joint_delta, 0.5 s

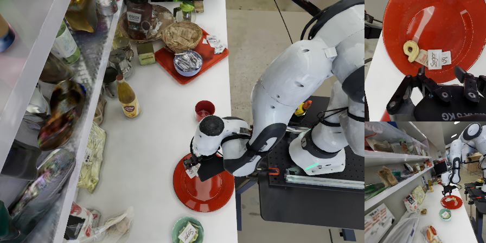R joints 5 20 4 -147 0 170 69, 454 83 61, 5 3 -100, 86 51 6, 70. Camera 496 369 1008, 3 -45 -89, -100 -8 0

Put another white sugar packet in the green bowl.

R533572477534489514503481
